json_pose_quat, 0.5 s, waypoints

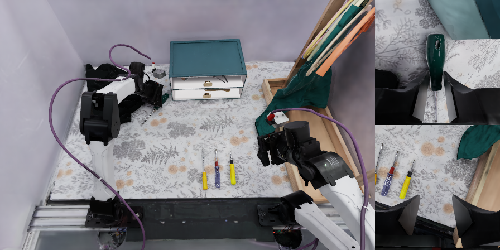R 188 -237 150, 65 23 -73, 34 -94 0, 63. L 500 179 21, 35 -49 -80, -56 -79 24, 25. Camera -129 20 853, 52 2 -85, 0 -100 -3
{"right": {"position": [0.188, -0.237, 0.150], "rotation": [0.063, -0.915, -0.159, -0.365], "gripper": 0.063}, "left": {"position": [0.500, 0.179, 0.021], "rotation": [0.199, 0.915, -0.251, 0.246], "gripper": 0.025}}

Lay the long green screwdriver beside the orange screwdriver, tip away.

{"right": {"position": [0.187, -0.236, 0.152], "rotation": [0.065, -0.917, -0.164, -0.357], "gripper": 0.064}, "left": {"position": [0.504, 0.173, 0.017], "rotation": [0.209, 0.914, -0.248, 0.245], "gripper": 0.000}}
